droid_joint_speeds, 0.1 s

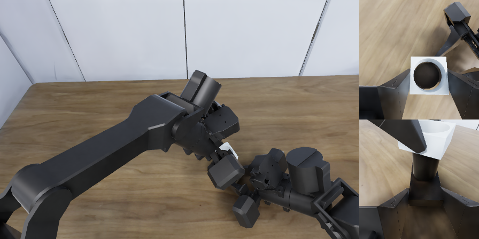R joints 37 65 17 19 -14 -8, 230 -23 15, 53 71 -47, 80 -60 0, 39. L joints -36 80 64 -42 15 24, 257 10 79, 25 -51 -82, -90 -44 0, 42. Camera -62 65 551, 67 8 -74, 4 -100 -6

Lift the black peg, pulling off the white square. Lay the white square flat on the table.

[0.00, 0.00, 0.00, 0.00, 0.00, 0.00, 1.00, 0.00, 0.00, 0.06, -0.06, 0.00, 0.00, 1.00]
